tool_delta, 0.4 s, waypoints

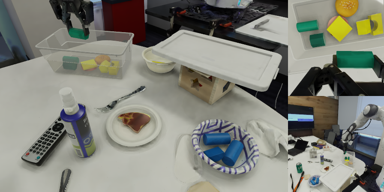R -220 233 612, 1 100 6, 94 1 -35, 60. Camera 405, 0 65 76, 100 0 0

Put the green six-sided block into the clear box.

R582418497500505483459
